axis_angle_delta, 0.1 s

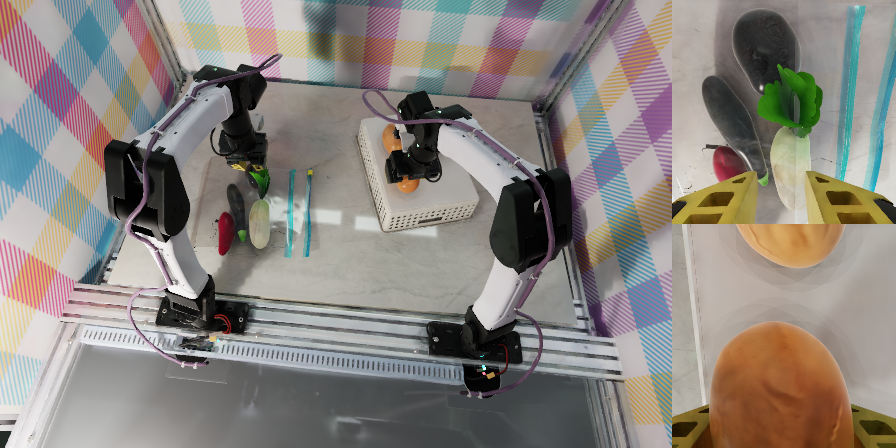R 354 -129 115, 21 9 -97, 29 -96 -3, 53. L 321 238 147, 3 0 -100, 7 -100 0, 25. Camera -185 3 860, 47 3 -88, 10 -100 2

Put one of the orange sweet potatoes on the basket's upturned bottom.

right position: 0.0 -0.2 0.0; rotation: -0.86 -0.44 -0.25 2.0; gripper: 1.2
left position: 0.0 0.0 0.0; rotation: -0.34 -0.35 0.87 0.1; gripper: 2.4
